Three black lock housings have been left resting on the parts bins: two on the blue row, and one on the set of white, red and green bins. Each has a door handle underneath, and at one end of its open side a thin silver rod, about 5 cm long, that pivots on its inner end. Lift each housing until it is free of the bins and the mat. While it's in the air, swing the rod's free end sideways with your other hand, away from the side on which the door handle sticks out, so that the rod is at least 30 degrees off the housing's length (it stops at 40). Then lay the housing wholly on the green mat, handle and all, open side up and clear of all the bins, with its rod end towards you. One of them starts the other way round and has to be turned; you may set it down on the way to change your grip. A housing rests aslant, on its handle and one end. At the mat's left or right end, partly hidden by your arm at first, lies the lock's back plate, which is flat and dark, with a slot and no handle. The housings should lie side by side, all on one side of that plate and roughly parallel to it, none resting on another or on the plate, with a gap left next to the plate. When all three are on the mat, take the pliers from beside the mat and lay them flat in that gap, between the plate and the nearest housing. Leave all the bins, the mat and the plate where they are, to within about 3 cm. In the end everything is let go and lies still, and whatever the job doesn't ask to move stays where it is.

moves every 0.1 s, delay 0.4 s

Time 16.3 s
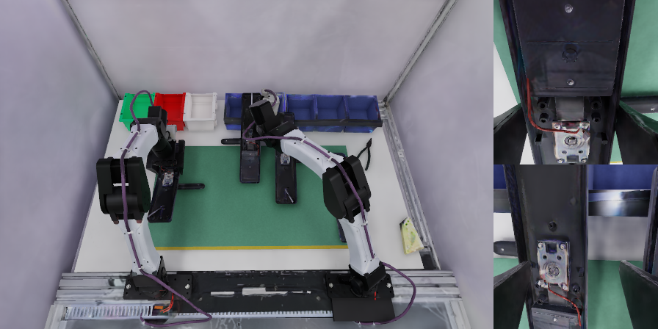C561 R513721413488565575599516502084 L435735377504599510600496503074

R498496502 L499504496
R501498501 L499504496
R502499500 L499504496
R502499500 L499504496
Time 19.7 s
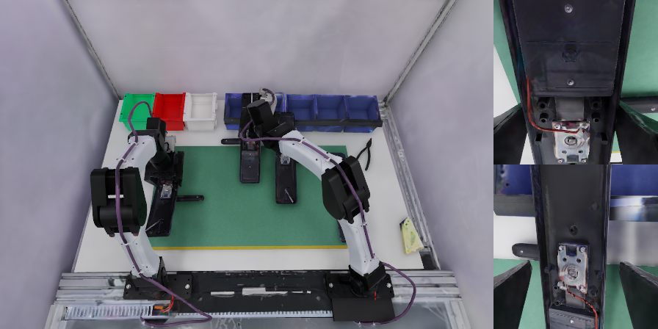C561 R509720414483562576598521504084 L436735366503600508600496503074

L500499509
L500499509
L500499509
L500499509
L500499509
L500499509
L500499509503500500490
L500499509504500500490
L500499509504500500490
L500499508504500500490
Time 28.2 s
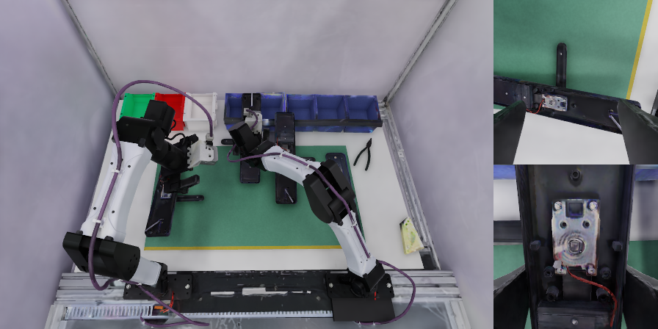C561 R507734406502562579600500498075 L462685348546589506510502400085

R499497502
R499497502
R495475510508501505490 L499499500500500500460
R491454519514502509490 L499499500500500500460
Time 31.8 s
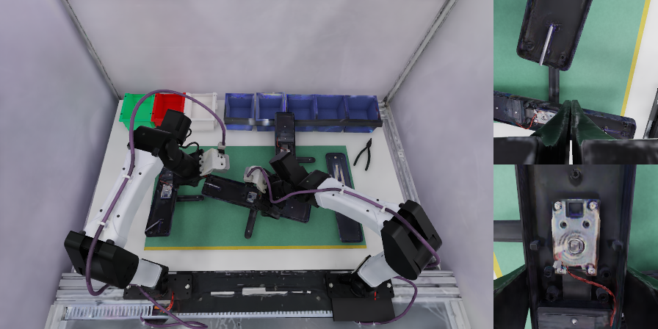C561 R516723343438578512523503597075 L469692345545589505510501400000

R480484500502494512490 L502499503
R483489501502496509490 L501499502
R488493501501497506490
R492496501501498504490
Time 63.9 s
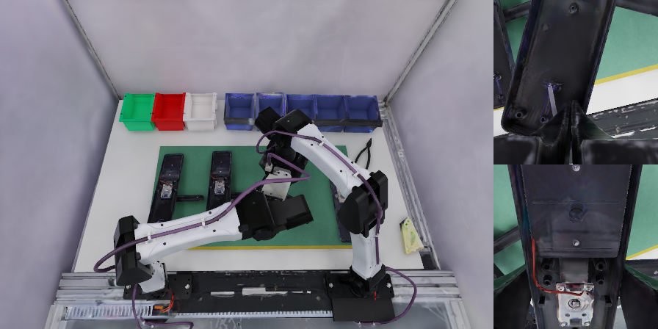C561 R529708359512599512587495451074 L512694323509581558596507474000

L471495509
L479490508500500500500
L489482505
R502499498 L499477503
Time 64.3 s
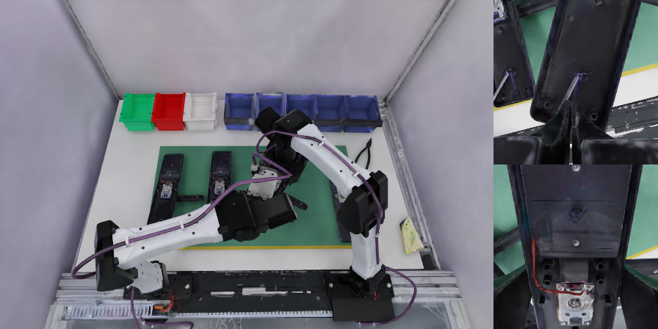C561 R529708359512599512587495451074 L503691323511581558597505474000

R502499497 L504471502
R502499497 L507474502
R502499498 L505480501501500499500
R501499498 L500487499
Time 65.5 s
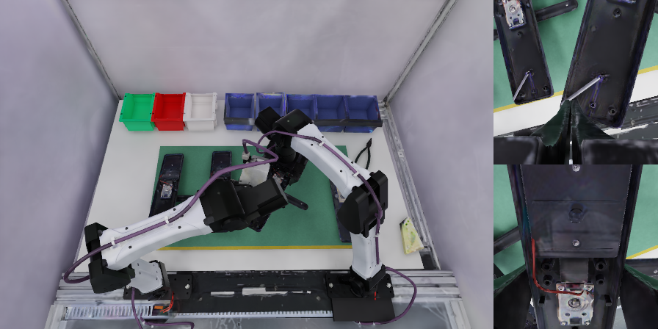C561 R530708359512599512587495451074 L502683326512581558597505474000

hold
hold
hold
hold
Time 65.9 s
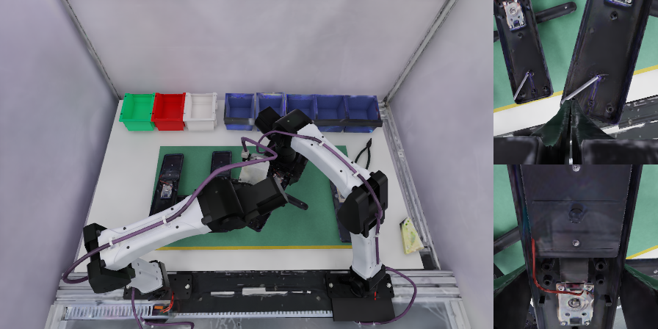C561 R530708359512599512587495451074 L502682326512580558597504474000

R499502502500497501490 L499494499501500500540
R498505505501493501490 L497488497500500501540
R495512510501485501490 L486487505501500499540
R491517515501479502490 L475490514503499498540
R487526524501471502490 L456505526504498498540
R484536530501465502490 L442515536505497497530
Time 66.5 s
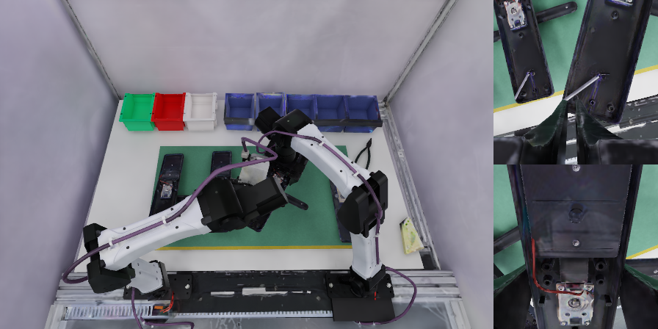C561 R530708359513599511589494454074 L502680325513580559596504474040

R484548533499464501490 L437522540505497496508
R483554535499465501490 L442524541505499495500
R486555529498474502490 L448526542505501495500
R488553522498483502490 L451527544506503496500
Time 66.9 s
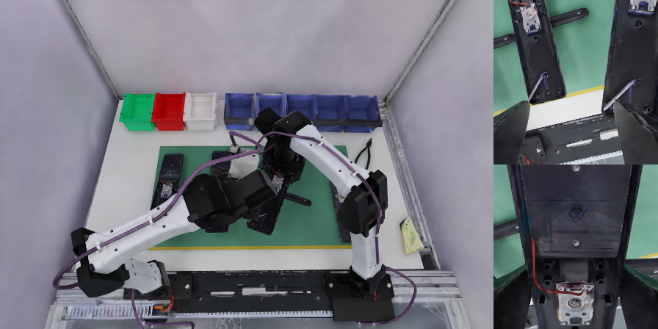C561 R529712362509599514597495477074 L486682333508578562598505482083

R492545514498491502490 L451527545507503496500
R495541508497496501490 L451526546508504496500
R497534505497498501490 L454523543508504495500
R498528504497499500490 L457521542508504495500
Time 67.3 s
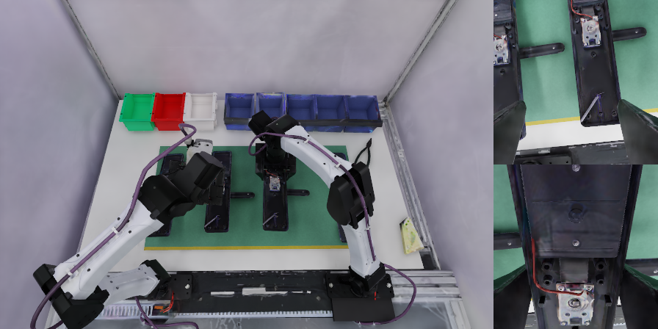C561 R526726368505599512600495501074 L463690344501576565600504494085

R498521504 L467517535508504496500
R498516505 L474516531507504497500
R498514504 L485513523505505497500
R498514503 L491510517504505497500
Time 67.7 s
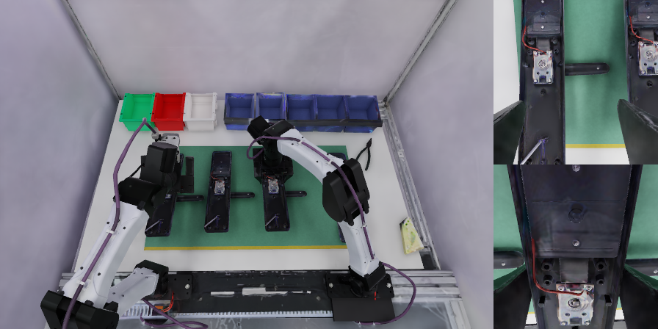C561 R526733368505599509600495503074 L445698353496575566600503502085

R498514503 L498506511504505497500
R499514503 L503505507503505497500
R499513503 L505504505503505498500
R499509502 L505504505502504498500
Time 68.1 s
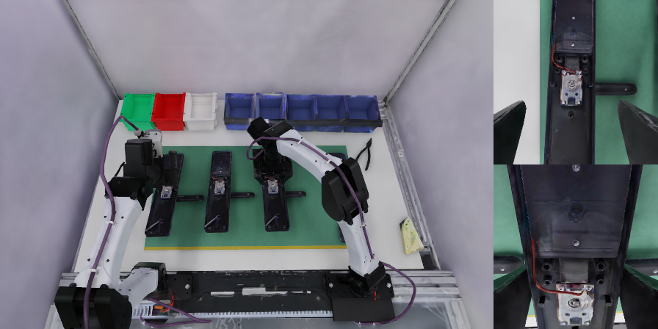C561 R526733368505599509600495503074 L435702360495574568600502505085

R500504502 L504504505502504498500
R499504501 L504505504502504498500
R499504502 L504504504502503498500
R499504501 L502503502501502498500
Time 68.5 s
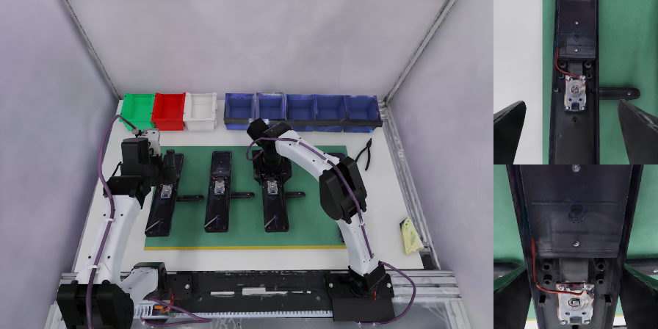C561 R525736368505600508600495504074 L435702360495573568600502504085

R499503502 L502499502
R500503502 L500498502
R500503502
R499503502
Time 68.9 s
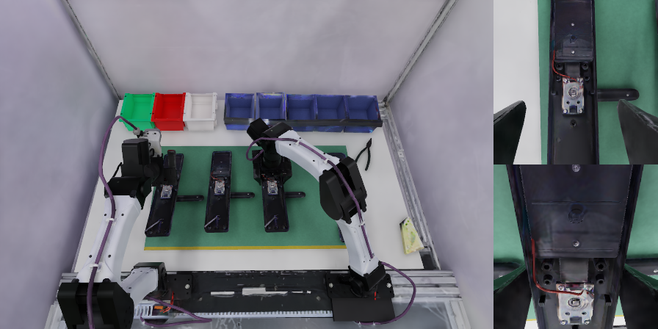C561 R525736368505600508600495504074 L436704361499573569600501502085

R500503501
R500503501
R500503501500500500514
R500503501500500500511
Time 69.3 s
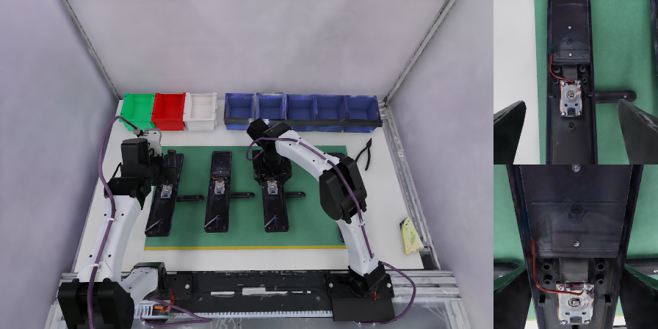C561 R525736368505600508600495504074 L436703361500572569600500501085

R499503501500500500511
R500503499
R499502496
R500501496
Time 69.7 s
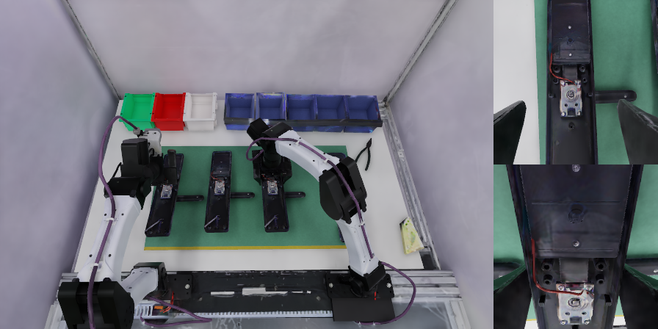C561 R525736369504600508600495504083 L436703361500572569600500501085

R500501496
R502497496
R504493495497501498500
R505483496497500497500
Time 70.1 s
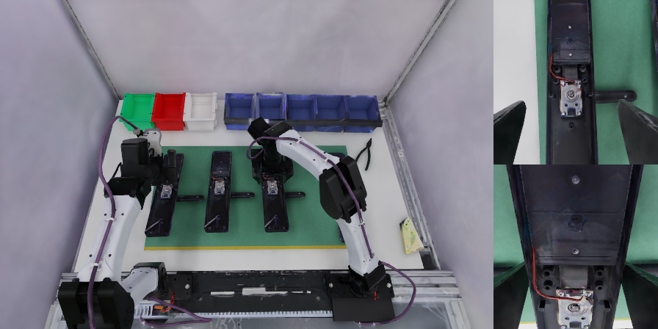C561 R525736370504600509600496504084 L436703361500572569600500501085

R505474498496500497500
R506464505498500498500
R509458510499501498500
R531469516502503498500
R554482521505507498500
R579497519505510496500
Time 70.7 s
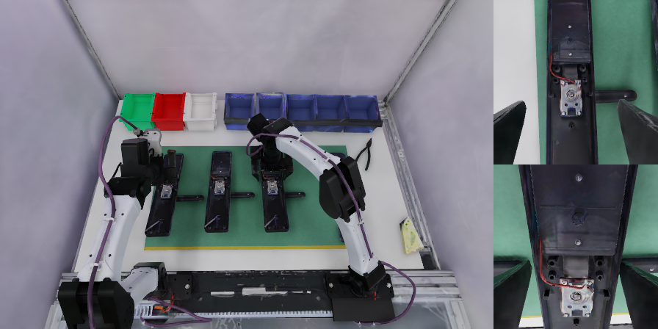C561 R524728373503599511600497504084 L436704361500572569600500501085

R589493524509511497500
R586484531514510499500
R582481534517509500500
R581484533517509499500
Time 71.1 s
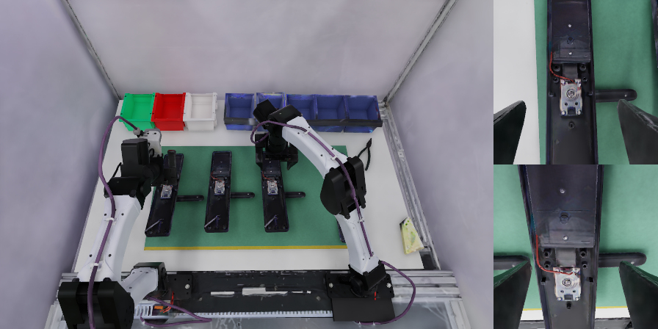C561 R539727378506599508600494495084 L436703361500572569600500501085

R582489531515509498500
R582491530514509497500
R583491530514509497500
R583490529513509497500
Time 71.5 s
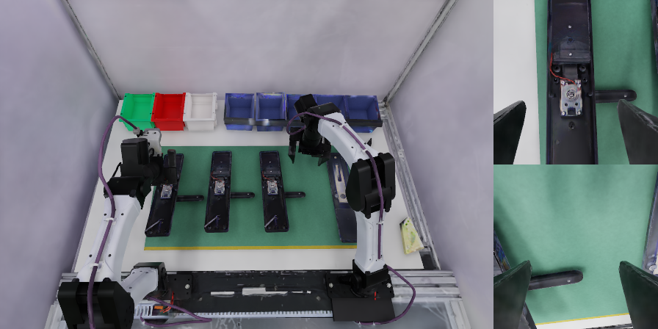C561 R562726386507598516598496482084 L436703361500572569600500501085

R582490528513510496500
R577491528512509497500
R571493530512509497500
R558501529511507497500
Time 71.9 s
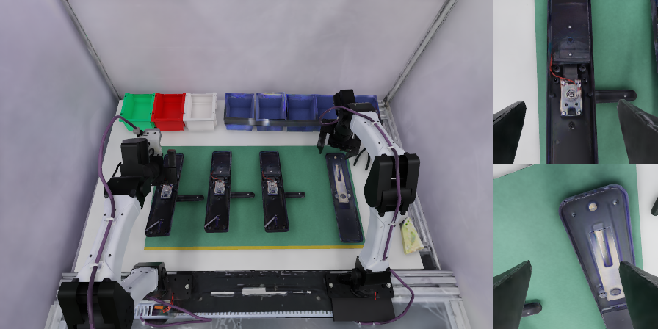C561 R588727395510597524595497469084 L436703361500572569600500501085

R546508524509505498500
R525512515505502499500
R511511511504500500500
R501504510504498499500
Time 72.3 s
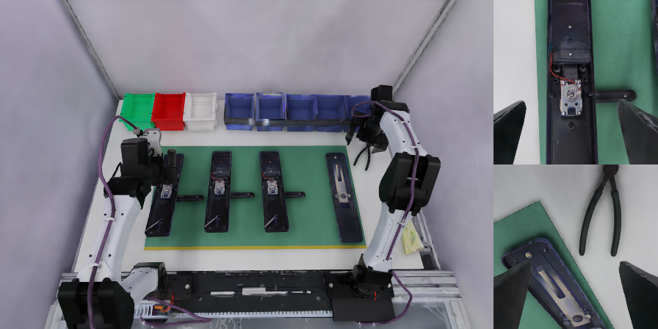C561 R615726402517593531589499455084 L436703361500572569600500501085

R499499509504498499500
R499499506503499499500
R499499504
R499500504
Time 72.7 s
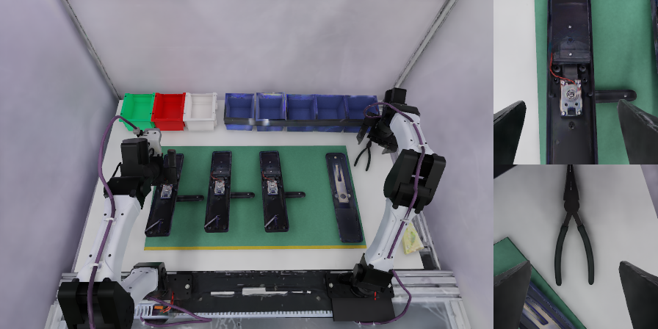C561 R620730404518593532588499453084 L436703361500572569600500501085

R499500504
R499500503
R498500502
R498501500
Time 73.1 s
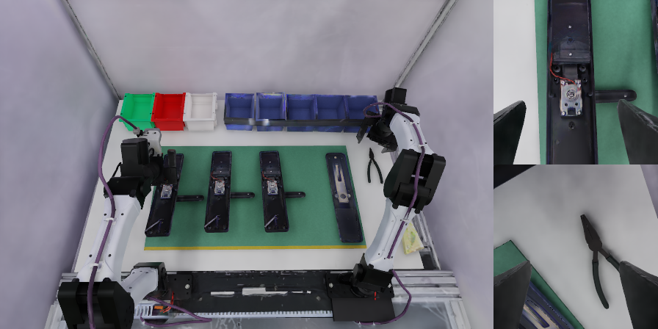C561 R620730404518593533588499453084 L436703361500572569600500501085

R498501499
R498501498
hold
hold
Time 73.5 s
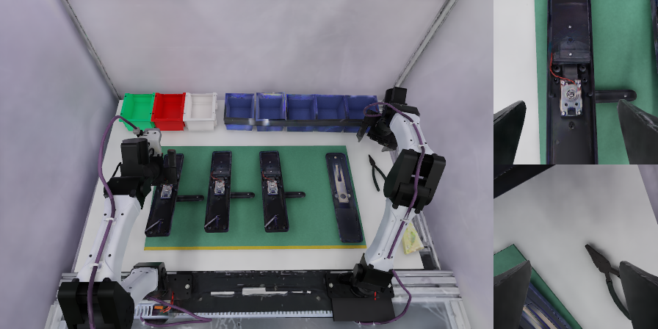C561 R620730405518592535588500453084 L436703361500572569600500501085

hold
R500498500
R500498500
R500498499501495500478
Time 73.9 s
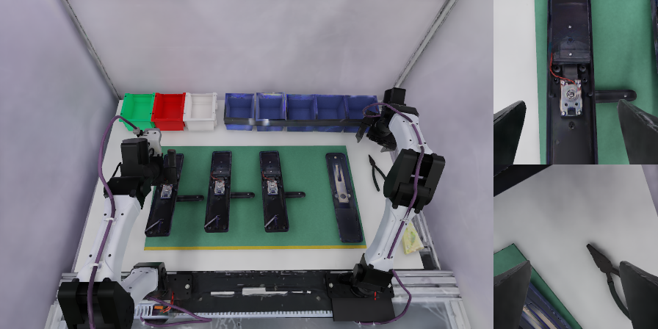C561 R619730405518592534589500454084 L436703361500572569600500501085

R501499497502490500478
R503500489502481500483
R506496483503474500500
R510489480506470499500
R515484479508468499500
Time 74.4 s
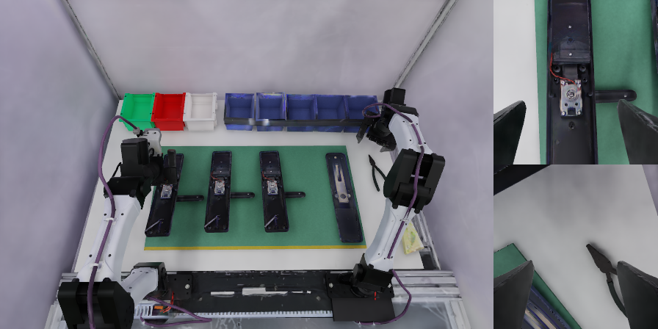C561 R619733403516593533591499458063 L436703361500572569600500501085

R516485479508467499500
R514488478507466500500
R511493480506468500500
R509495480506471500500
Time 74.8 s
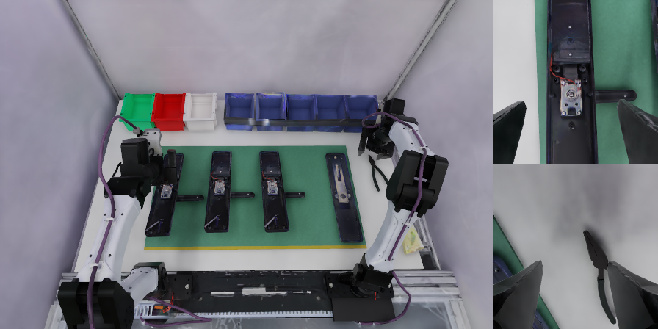C561 R619736395507594533598500480063 L436703361500572569600500501085

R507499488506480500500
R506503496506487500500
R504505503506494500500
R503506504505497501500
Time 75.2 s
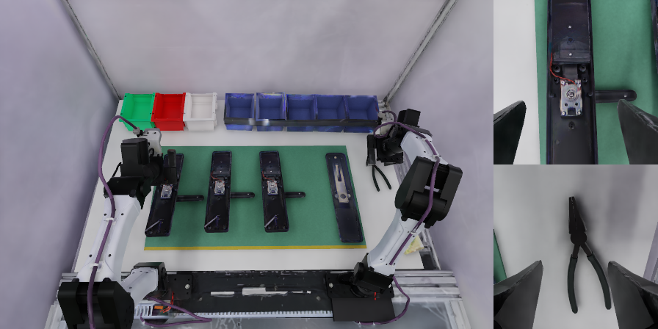C561 R623737385495594535599501511063 L436703361500572569600500501085

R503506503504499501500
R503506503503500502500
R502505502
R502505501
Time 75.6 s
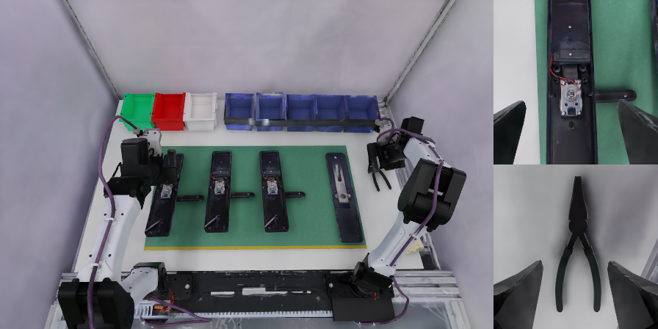C561 R624740384493593536598500519063 L436703361500572569600500501085

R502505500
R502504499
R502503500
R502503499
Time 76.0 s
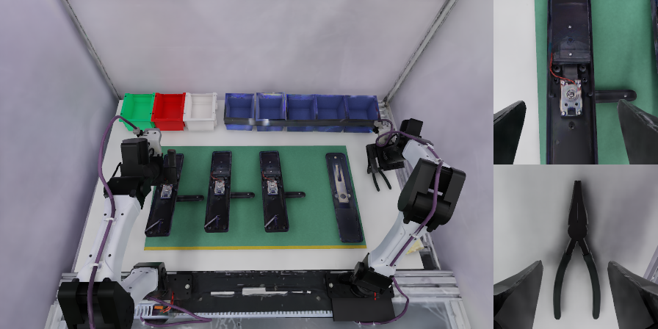C561 R624741385494592538598499519063 L436703361500572569600500501085

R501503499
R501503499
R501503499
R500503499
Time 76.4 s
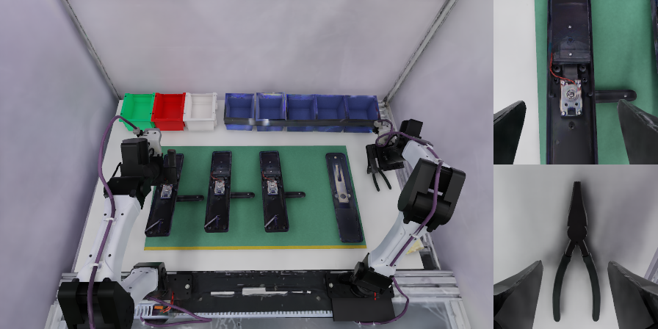C561 R624741385494592539598499519063 L436703361500572569600500501085

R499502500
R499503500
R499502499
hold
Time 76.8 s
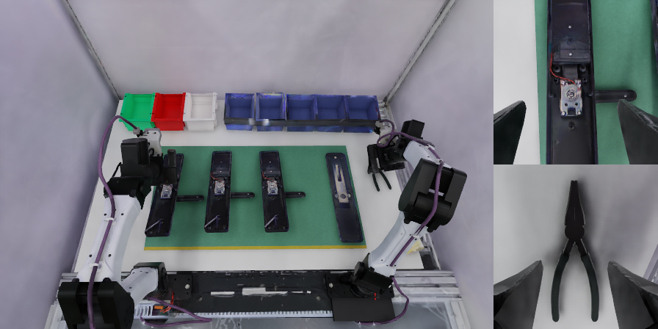C561 R625741385492592539598500519063 L436703361500572569600500501085

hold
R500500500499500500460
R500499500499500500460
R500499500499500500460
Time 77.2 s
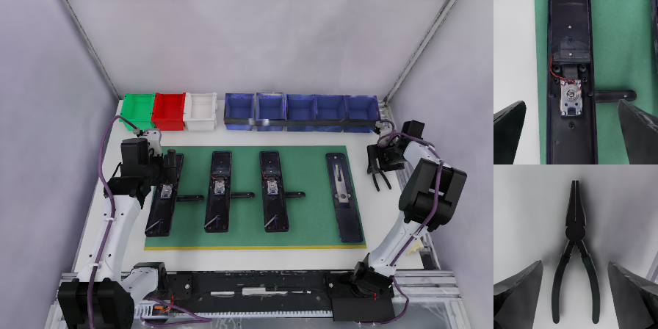C561 R624742385492592539598501519063 L436703361500572569600500501085

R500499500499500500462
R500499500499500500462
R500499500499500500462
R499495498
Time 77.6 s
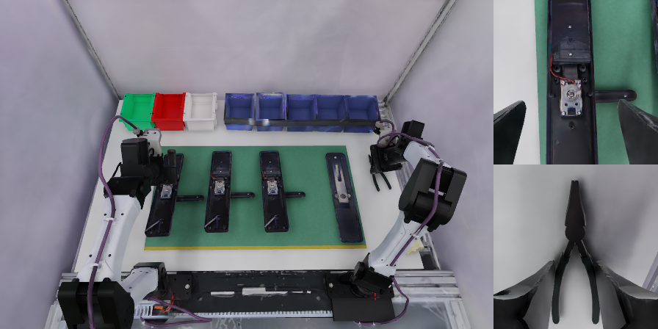C561 R624742385492592539598501519039 L436703361500572569600500501085

R498490495497500500490
R498476496498501500490
R499462498499503500490
R481459499502506498490
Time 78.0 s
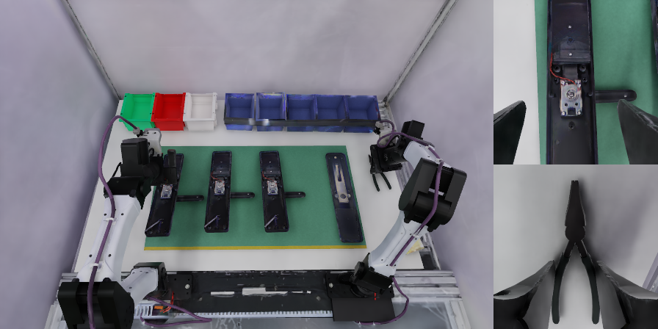C561 R624742384491592538598501519039 L436703361500572569600500501085

R460461497505509497490
R436468489505511497490
R422474485505512498490
R423480487506513498490
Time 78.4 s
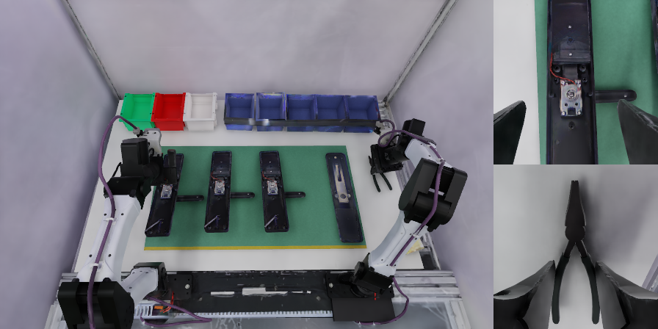C561 R622738383491593535598503517039 L436703361500572569600500501085

R428484489506515498490
R434486490507516498490
R437486491507515498490
R444488495509514498490
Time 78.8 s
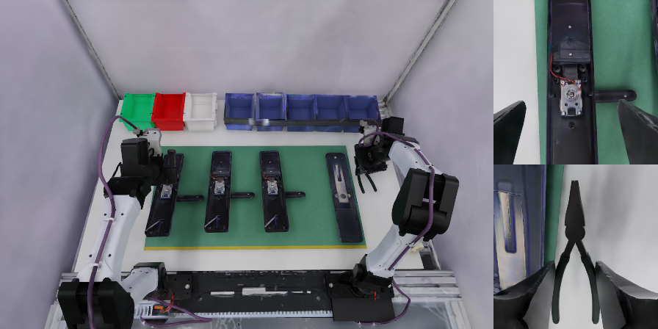C561 R597734376492594533599503514039 L436703361500572569600500501085

R450490498509513499490
R465500502510511499490
R478509505510509500490
R492515506509507499490
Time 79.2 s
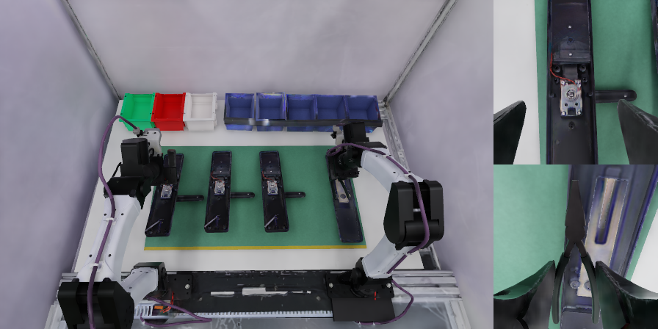C561 R575734371495594533600502510039 L436703361500572569600500501085

R499517507507506499490
R501513508506504499490
R501511507505503499490
R501505506505503498490
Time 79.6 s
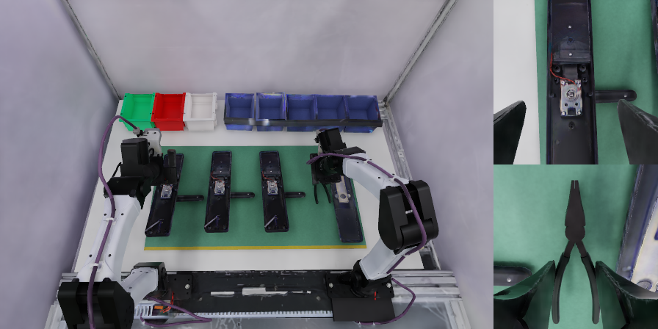C561 R567737368496594535600502506039 L436703361500572569600500501085

R501501506505503499490
R501500505504503498490
R501500504504503498490
R501500504504503498490
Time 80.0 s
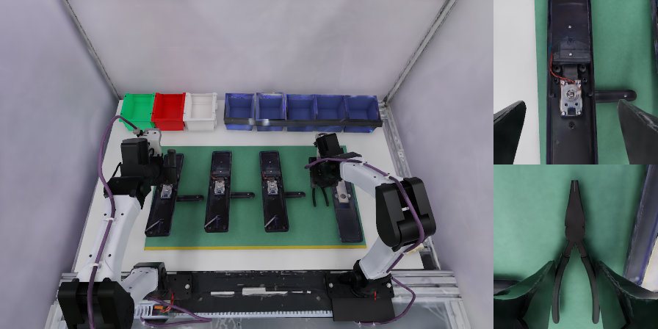C561 R567741369497593536600501505039 L436703361500572569600500501085

R501501504504503499490
R501500504504502499490
R501500503503502499490
R501500502
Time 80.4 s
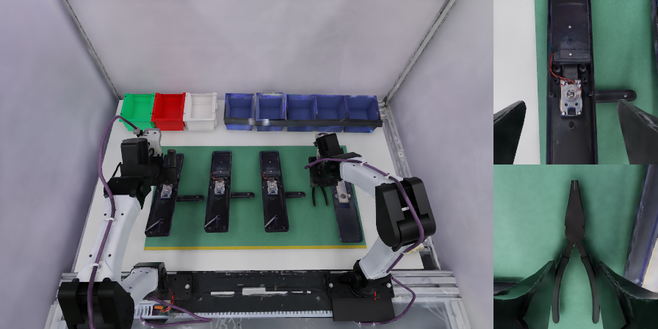C561 R567741369498593537600501504039 L436703361500572569600500501085

hold
R501500501502501499514
R501500501502501500514
R501500501502501500514
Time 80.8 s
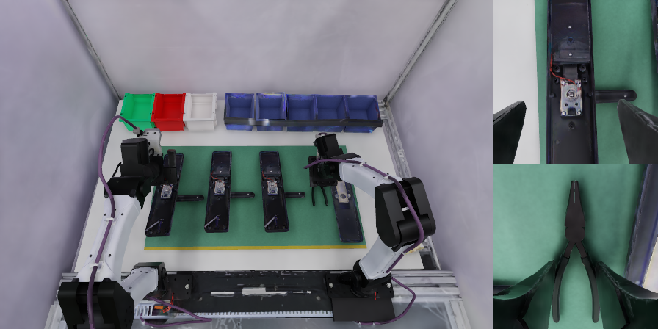C561 R567741370498593538600501503039 L436703361500572569600500501085

hold
R501498501
hold
hold
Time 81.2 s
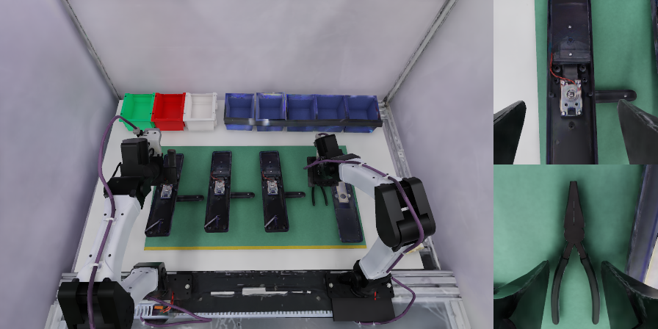C561 R568742370499592538600500503051 L436703361500572569600500501085

R501495497499500500500
R502492495498500499500
R502482493
R503471492496500499500
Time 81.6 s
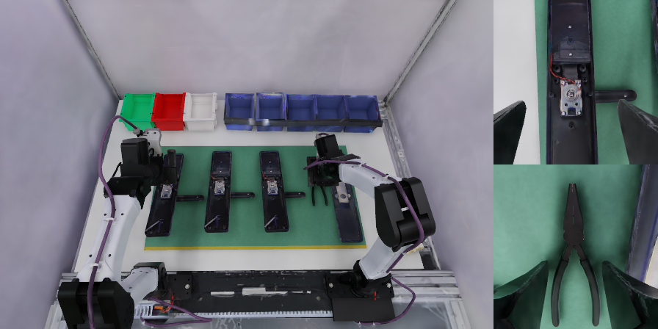C561 R568742370499592539600500502051 L436703361500572569600500501085

R502454493498500499500
R502439496501500499500
R504430488507500500500
R507427476511500500500
R508436468511500500500
R508449465510500499500
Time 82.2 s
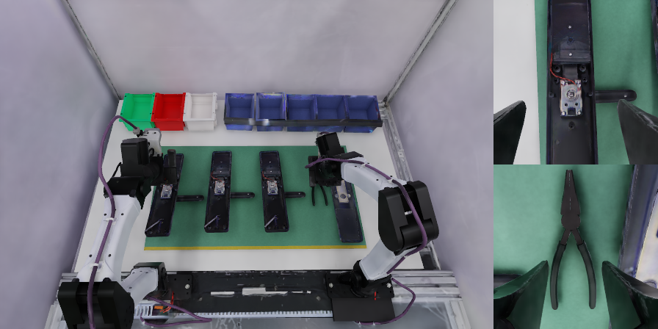C561 R568731369500592539600499502051 L436703361500572569600500501085

R507472469504500498500
R506488475500500498500
R504498484497500498500
R503502489497500498500
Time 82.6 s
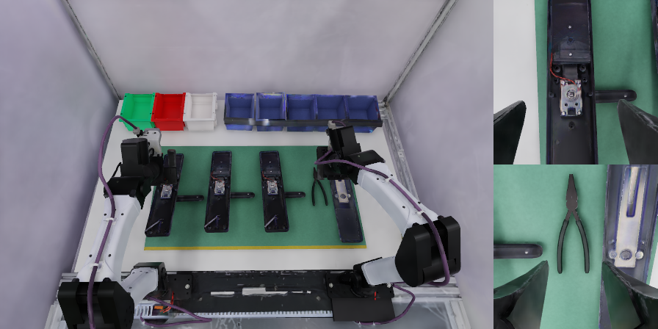C561 R569710364497584555600502502051 L436703361500572569600500501085

R502502492497500499500
R501501493497500499500
R501500494
R501500494
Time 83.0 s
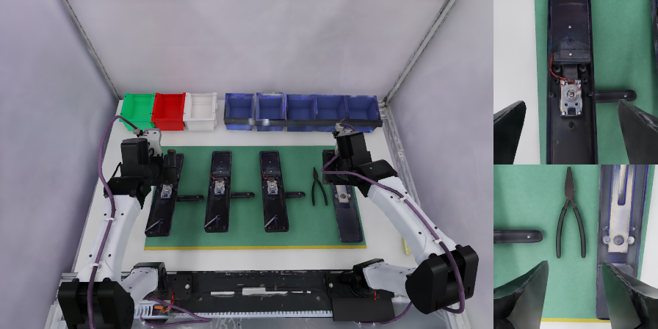C561 R570707360498582557600501502051 L436703361500572569600500501085

R501499496
R500498498
R500497499
R500497501
